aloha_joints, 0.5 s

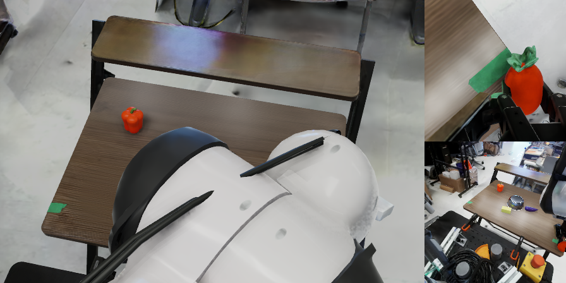R joints -32 37 1 -121 -34 154 -145, 462 -296 24, -13 -20 -97, -55 -80 24, 35. Camera 87 -146 975, 54 13 -83, 24 -97 0
[-0.550, 0.649, 0.015, -2.113, -0.589, 2.685, -2.537, 0.39]

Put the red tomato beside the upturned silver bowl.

[-0.557, 0.594, 0.031, -2.137, -0.571, 2.653, -2.555, 0.00]
